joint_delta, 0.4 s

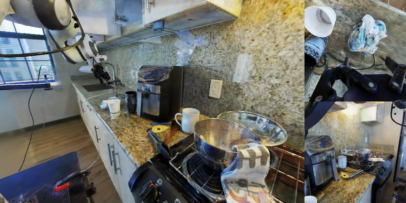R joints 40 37 19 -81 -31 130 53, 492 621 210, 35 12 -93, -29 96 1, 85. Camera 207 -332 386, 58 74 -33, 79 -62 0

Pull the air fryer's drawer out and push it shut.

R419338511279530569485499
